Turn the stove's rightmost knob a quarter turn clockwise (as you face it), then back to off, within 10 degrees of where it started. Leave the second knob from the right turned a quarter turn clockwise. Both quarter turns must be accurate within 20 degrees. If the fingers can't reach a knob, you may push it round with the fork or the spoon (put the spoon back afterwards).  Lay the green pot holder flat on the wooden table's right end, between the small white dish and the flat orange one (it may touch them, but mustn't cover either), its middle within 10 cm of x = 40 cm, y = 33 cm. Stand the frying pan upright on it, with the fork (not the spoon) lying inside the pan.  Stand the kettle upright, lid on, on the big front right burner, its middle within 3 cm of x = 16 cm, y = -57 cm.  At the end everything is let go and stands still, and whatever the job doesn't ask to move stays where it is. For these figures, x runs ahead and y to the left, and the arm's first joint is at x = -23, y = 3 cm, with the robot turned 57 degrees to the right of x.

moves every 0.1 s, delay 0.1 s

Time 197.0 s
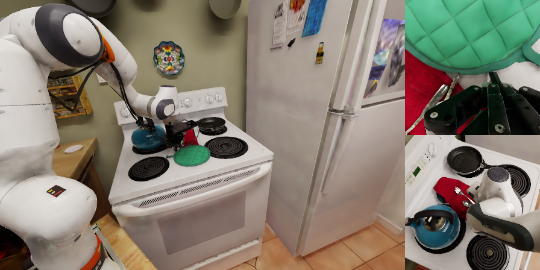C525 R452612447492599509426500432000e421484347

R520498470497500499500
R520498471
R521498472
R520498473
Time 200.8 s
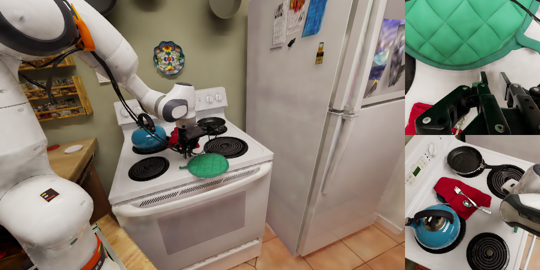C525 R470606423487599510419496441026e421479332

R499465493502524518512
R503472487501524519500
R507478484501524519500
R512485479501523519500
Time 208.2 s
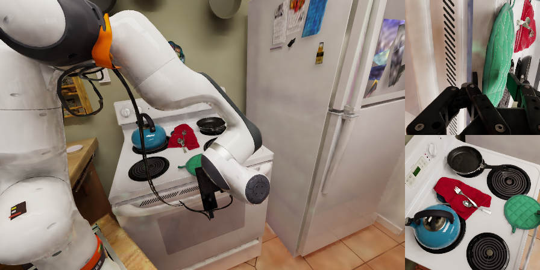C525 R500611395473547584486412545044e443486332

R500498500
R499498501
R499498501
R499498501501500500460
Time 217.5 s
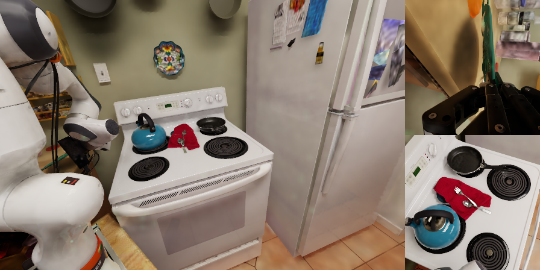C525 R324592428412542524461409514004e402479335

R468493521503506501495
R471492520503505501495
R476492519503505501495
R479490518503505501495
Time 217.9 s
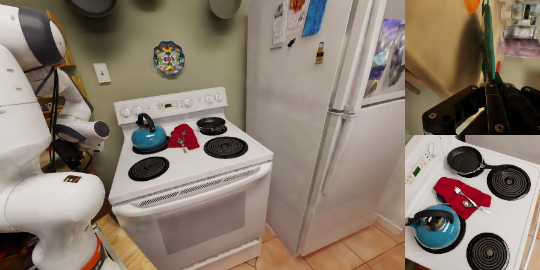C525 R315595431414544528460410516004e400481340

R482489517503504502495
R484488515503504502495
R486487515504503502495
R488488514504503501495
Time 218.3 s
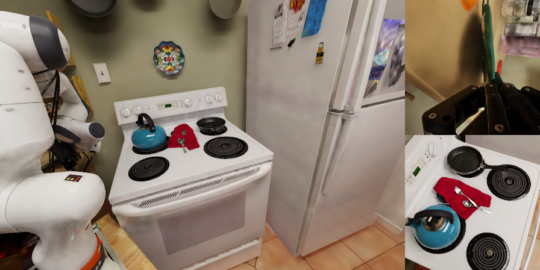C525 R309597434416544530460410518004e399483345

R488488513503503501495
R488488512503504501495
R490488511503503501495
R493488510503503501495
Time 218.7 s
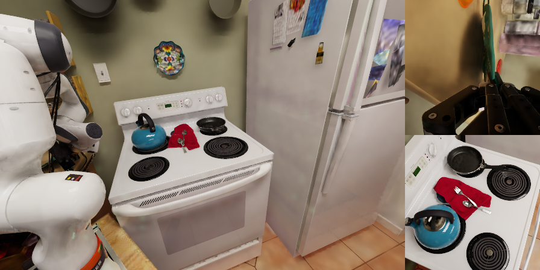C525 R307597435416544532460410518004e398484346

R496488509503502501495
R498488508503502501495
R498488508503502501495
R499488508503502501495
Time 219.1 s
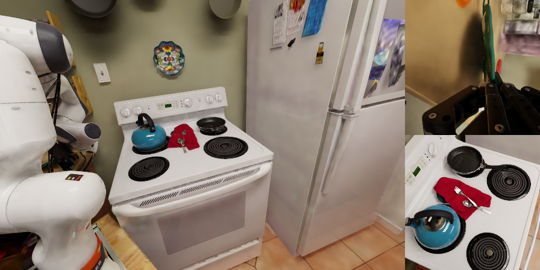C525 R306597436416544532460410518004e398485347

R498488507503502501495
R499490505
R499492502
R501494500
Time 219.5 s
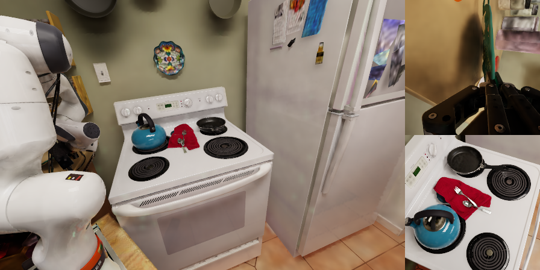C525 R305595437416543535461410517004e398485347

R502496499
R502497499
R502498499
R502499498
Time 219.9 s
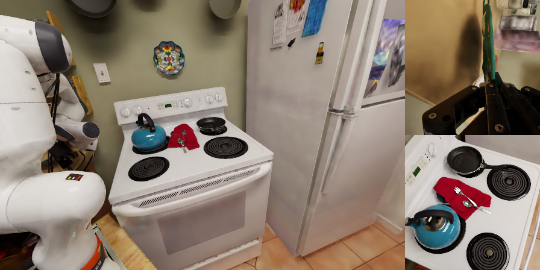C525 R305594438416542535461409516004e398484347

R502500498
R502501497
R502501497
R501501498
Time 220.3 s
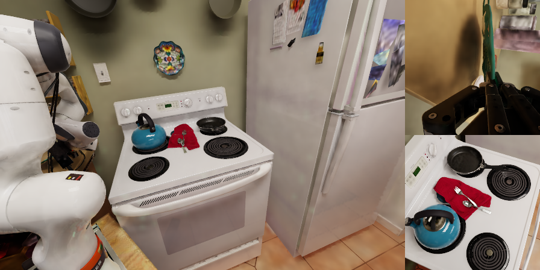C525 R305594438417542535461409516004e398484346

hold
hold
hold
R502505499500500500526
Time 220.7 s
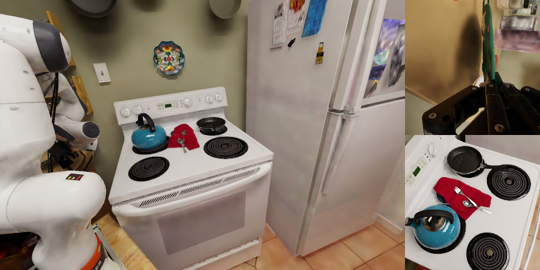C525 R305594437417543535461410516004e398484346

R504511498499500500526
R506517497500499500525
R507520497500499501515
R505521498500499501505
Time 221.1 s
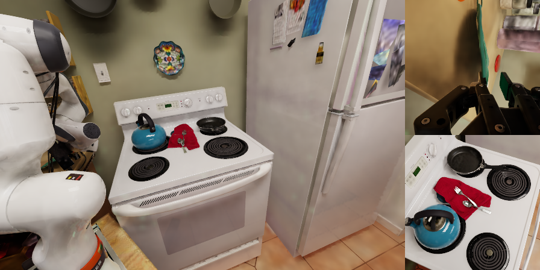C525 R307596437417544535460410517028e398484346

R503520499
R501519500
R499514501
R499512501501499503500
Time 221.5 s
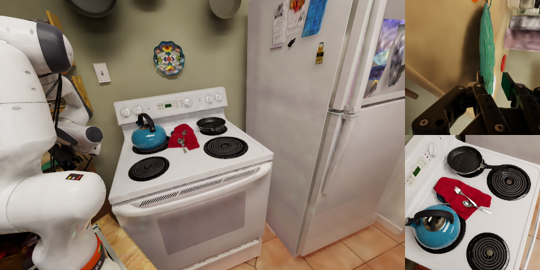C525 R309601435418545535459410518030e398485348

R499512501501499503500
R500512501501499502500
R500514501
R499512502
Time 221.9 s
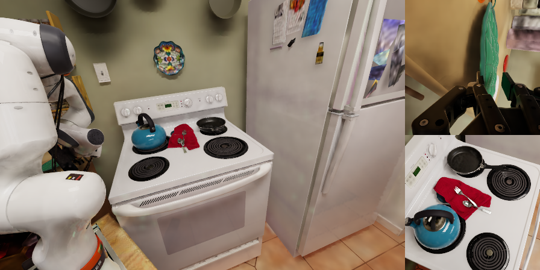C525 R310603435418544535459410518030e398485349

R498509502501498503500
R497507502501498503500
R497505503
R497505503
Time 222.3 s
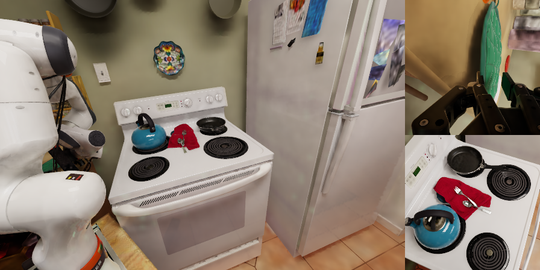C525 R310605435417544535460410518030e398486350

R497504503
R498504503
R499504503
R499502503
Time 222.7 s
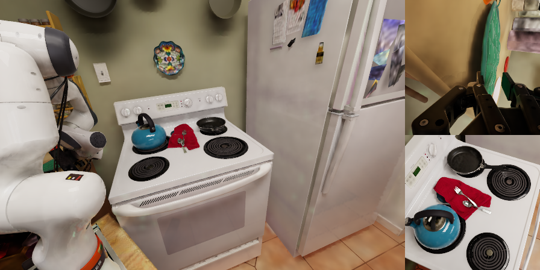C525 R310606435416543535461409517030e398487351

R498500503
R497499502
R498498500
R498499499
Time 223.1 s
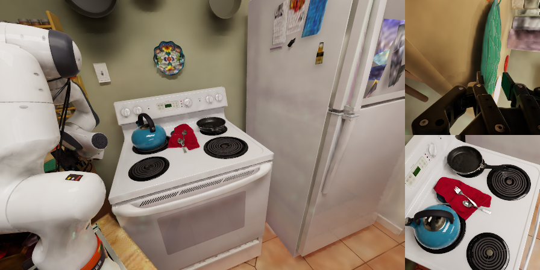C525 R310606436416542535462409516030e399487353

R499500498
R500500498
hold
hold
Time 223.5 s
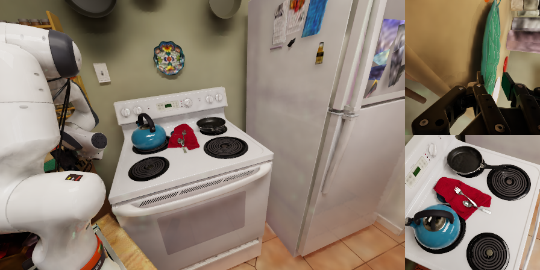C525 R309606436416541534462409516030e399487353

hold
R509500496499501499509
R516499493499501499509
R523499489499501499507
R527497486
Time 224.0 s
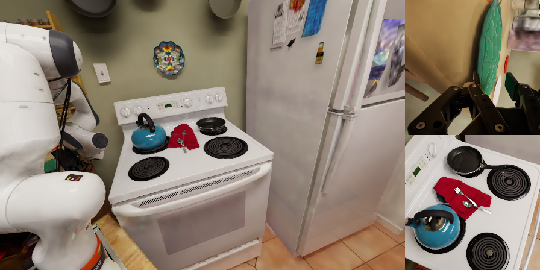C525 R311607436416542535461409516039e399487352

R530493483
R531489481
R537483479500499498500
R541476478500499495500
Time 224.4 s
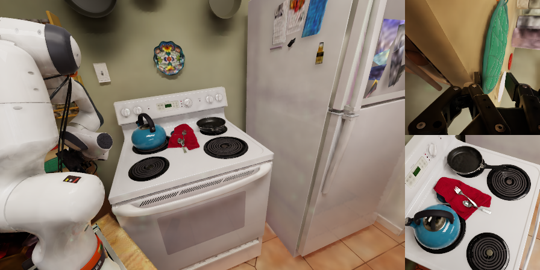C525 R319607433417544535459410516039e401485349

R540472479500499494500
R548460477500498489500
R555452474500497485500
R566447474501497481500
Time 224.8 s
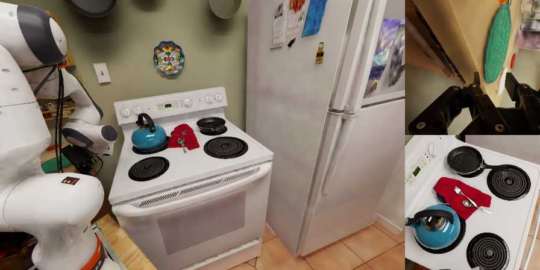C525 R328603430419549532453413515039e402481340

R552457479501500485500
R555458479501501484500
R552468482501500485500
R554473486500499484500
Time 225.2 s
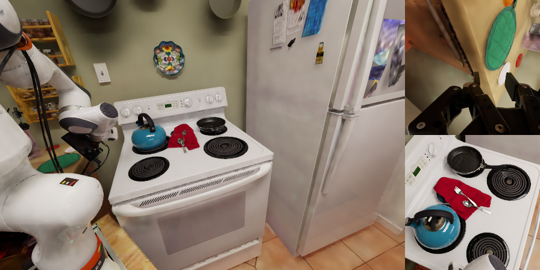C525 R345590426428563529437423511039e401476317

R553475490500499486500
R540481491500500490500
R538484493500499492500
R539487495499498491500
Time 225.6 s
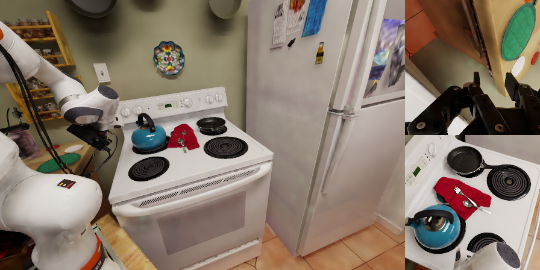C525 R360584426439574530425435509039e400477306

R544488498499498490500
R536488498499498493500
R535487501499498493500
R536487503499498492500
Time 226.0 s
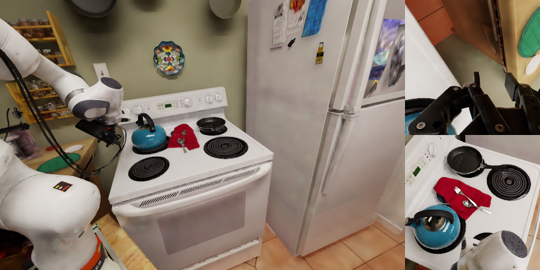C525 R373583427448581529417444508039e399477303

R541487506499498491500
R533488505499498493500
R534488505499498493500
R536489506498497492500
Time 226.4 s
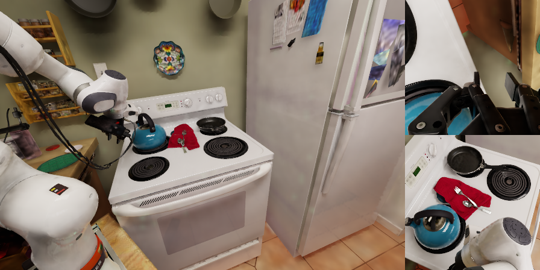C525 R385581430457586528411454506039e398477304

R541489507498497490500
R533490506498498493500
R534491508498498493500
R536492508498498493500
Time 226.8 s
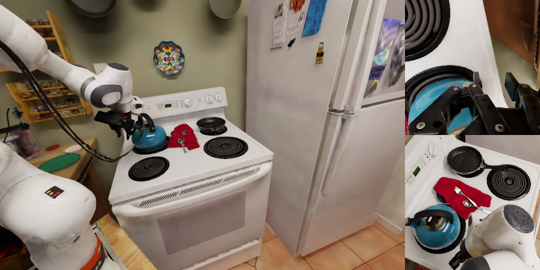C525 R397579432467590528406465503039e398477305

R542492510498497491500
R534493508498498493500
R535494509498498493500
R536494510498497492500
